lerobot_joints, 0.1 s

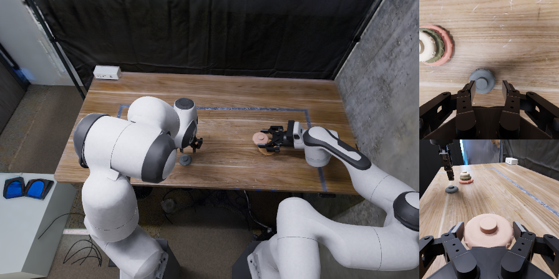R joints -95 80 67 -131 -13 143 -145, 519 -244 90, 24 89 -38, 96 -27 -1, 75. L joints -39 11 20 -143 -6 153 -60, 449 103 84, 0 1 -100, 2 -100 -1, 43. Camera -157 15 1114, 54 -1 -84, 2 -100 2
{"right_j1.pos": -95.3, "right_j2.pos": 79.6, "right_j3.pos": 66.9, "right_j4.pos": -130.8, "right_j5.pos": -12.9, "right_j6.pos": 143.5, "right_j7.pos": -145.2, "right_grip.pos": 88, "left_j1.pos": -39.5, "left_j2.pos": 10.8, "left_j3.pos": 20.1, "left_j4.pos": -142.7, "left_j5.pos": -6.2, "left_j6.pos": 152.6, "left_j7.pos": -60.4, "left_grip.pos": 51}

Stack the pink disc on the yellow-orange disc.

{"right_j1.pos": -96.5, "right_j2.pos": 81.9, "right_j3.pos": 64.9, "right_j4.pos": -127.3, "right_j5.pos": -13.7, "right_j6.pos": 141.2, "right_j7.pos": -147.7, "right_grip.pos": 41, "left_j1.pos": -38.3, "left_j2.pos": 9.3, "left_j3.pos": 19.9, "left_j4.pos": -145.6, "left_j5.pos": -7.4, "left_j6.pos": 154.2, "left_j7.pos": -56.8, "left_grip.pos": 51}
